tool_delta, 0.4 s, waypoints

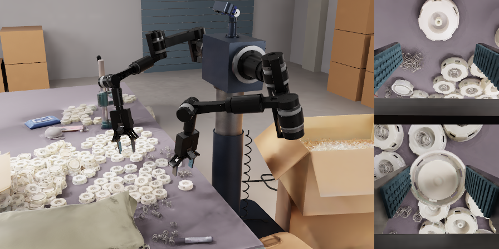R -292 799 1813, 16 97 -21, -96 20 18, 60. L -20 797 1596, -12 96 26, -75 9 -66, 82. Camera 873, 0 34 94, 100 0 0

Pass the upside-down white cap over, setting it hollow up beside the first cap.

R528438468530512539489 L458502466517450495502
